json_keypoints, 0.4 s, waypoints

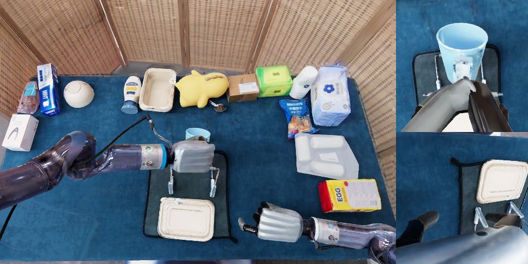R 266 -195 135, 16 40 -90, -3 92 40, 69, tips 1 82 133, -4 140 146, -20 74 102, -28 69 77, -43 71 65. L 437 -25 211, 27 1 -96, -8 -100 -3, 21, tips 1 95 115, 20 120 140, 28 80 100, 37 74 77, 49 74 66. Camera 236 -29 864, 38 0 -93, 1 -100 1
{"right": {"points": [247.0, -243.6, 243.7, 267.3, -236.0, 117.7, 264.7, -154.9, 153.2], "thumb": [1.0, 82.1, 132.6], "index": [-3.5, 139.9, 145.9], "middle": [-20.3, 74.1, 102.2], "ring": [-28.3, 69.3, 77.5], "little": [-42.9, 71.2, 65.1]}, "left": {"points": [403.9, -25.7, 326.8, 435.0, -45.5, 210.8, 438.5, -4.7, 212.0], "thumb": [0.9, 95.3, 114.8], "index": [20.0, 120.1, 139.9], "middle": [28.2, 80.3, 100.2], "ring": [37.2, 74.2, 77.0], "little": [48.5, 74.3, 65.6]}}

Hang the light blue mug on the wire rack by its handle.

{"right": {"points": [247.1, -243.9, 243.5, 267.4, -235.6, 117.7, 264.8, -155.9, 152.7]}, "left": {"points": [378.7, -22.2, 303.3, 409.6, -32.1, 187.2, 411.2, -11.3, 187.8], "thumb": [0.9, 95.3, 114.9], "index": [20.0, 119.9, 139.8]}}
